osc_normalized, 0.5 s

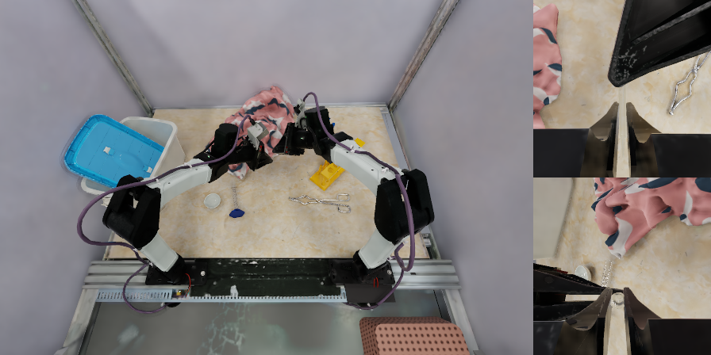R 385 -40 174, 47 70 -54, 27 -70 -67, 10. L 361 -10 151, 39 -83 -39, -85 -49 19, 6. Camera -107 -23 859, 48 3 -87, 0 -100 -3

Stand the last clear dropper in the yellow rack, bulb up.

[-0.034, -0.132, 0.038, -0.080, -0.100, -0.084, 1.00, -0.105, 0.276, 0.096, 0.001, 0.029, 0.194, 0.45]
